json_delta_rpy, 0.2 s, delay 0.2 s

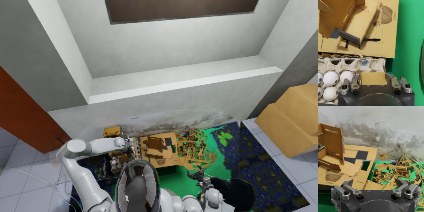R 307 -338 394, 80 20 -57, 27 -96 3, 97. L 447 169 309, 5 -26 -96, -97 -25 2, 55. Camera -56 -60 1543, 68 -1 -74, -3 -100 0

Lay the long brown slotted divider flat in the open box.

{"left": {"position": {"x": -6.7, "y": -112.7, "z": -16.2}, "rotation": {"roll": -5.4, "pitch": -3.1, "yaw": -11.1}, "grip": 0.46}}
